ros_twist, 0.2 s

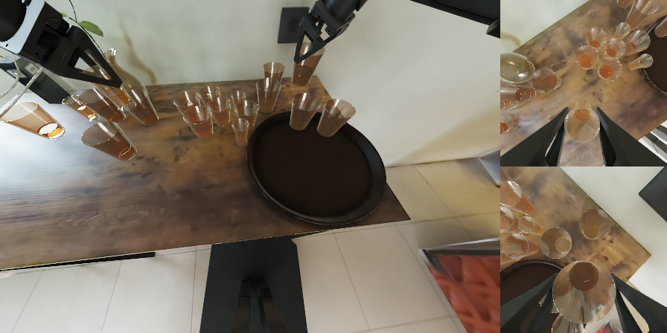R 662 -110 161, 28 33 -90, 77 -64 1, 76. L 474 291 193, 39 -20 -90, -46 -89 0, 43. Base. Camera 216 26 327, 50 1 -86, 2 -100 0

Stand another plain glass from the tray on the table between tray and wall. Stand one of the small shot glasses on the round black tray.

right_twist: {linear: {x: 0.059, y: -0.026, z: -0.177}, angular: {x: -0.02, y: 0.02, z: 0.02}}
right_gripper: {position: 0.035}
left_twist: {linear: {x: -0.009, y: -0.267, z: -0.037}, angular: {x: 0.00, y: 0.07, z: -0.21}}
left_gripper: {position: 0.000}
cmd_vel: {linear: {x: 0.000, y: 0.000}, angular: {z: 0.00}}
